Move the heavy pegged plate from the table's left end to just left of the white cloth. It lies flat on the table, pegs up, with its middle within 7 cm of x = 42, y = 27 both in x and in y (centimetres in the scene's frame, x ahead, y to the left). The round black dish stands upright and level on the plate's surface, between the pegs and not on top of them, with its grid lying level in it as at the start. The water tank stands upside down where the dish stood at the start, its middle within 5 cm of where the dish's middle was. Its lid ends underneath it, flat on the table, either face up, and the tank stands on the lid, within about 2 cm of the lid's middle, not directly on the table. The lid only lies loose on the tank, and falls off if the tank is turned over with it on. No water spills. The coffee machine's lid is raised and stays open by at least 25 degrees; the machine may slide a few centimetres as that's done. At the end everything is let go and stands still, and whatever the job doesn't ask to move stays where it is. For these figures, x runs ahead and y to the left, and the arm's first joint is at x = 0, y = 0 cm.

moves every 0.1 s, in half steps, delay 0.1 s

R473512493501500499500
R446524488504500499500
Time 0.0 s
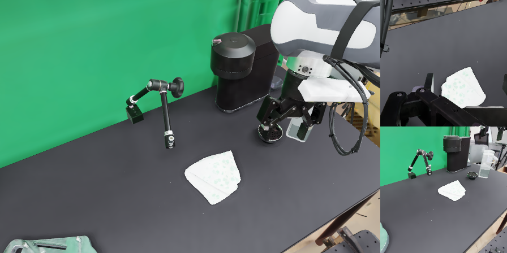C549 R555637357487594467404480481084e577540264

R421534482506500497500
R424530482507500499500
R421530479507500499500
R421530479508502500500
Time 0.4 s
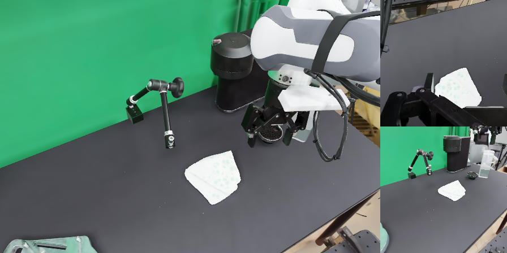C549 R546641355490594469404483479084e576539264

R414532478508504500500
R427526479507504501500
R425526478507504501500
R424528479507502501500
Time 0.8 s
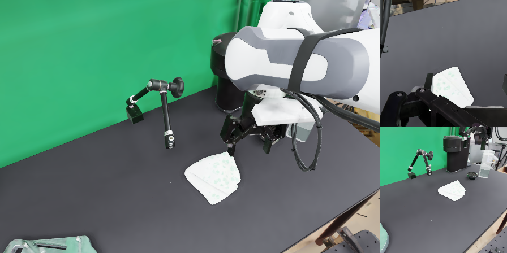C549 R535646352491595471404485478084e574539264

R415532479508502500500
R427528482507502501500
R424530482506504500500
R421532482506504500500
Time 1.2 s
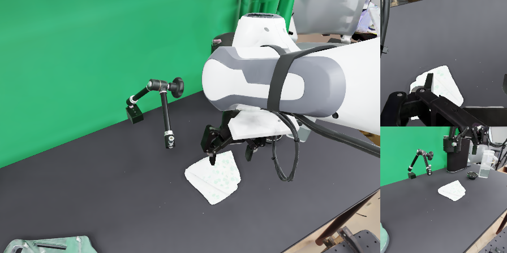C549 R524651349492596475404486476084e573539264

R413536482506504500500
R425532484506502500500
R422534484506502500500
R421536485506502500500
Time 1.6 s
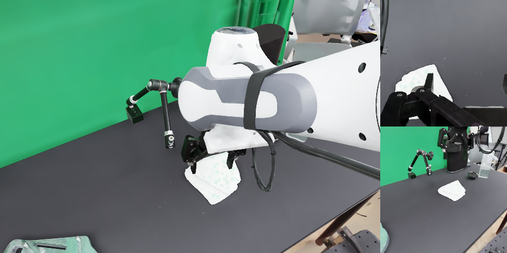C549 R513655347493597478404488476084e570540266

R414538484506502500500
R427532485
R424534485506504500500
R420532486506504500500
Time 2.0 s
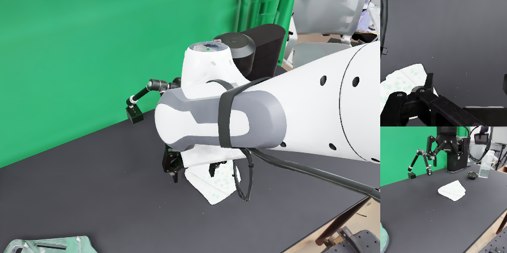C549 R502660344494598480404489474084e566540268

R410534485506504500500
R421528488
R417530489503502500500
R414530492506502500500
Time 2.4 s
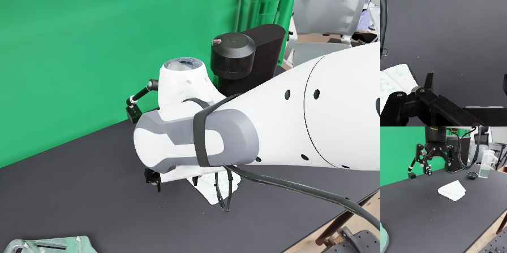C549 R492665340495598483404491474084e562541272

R405534492
R419530495
R418532493506500497500
R417532498507500496500
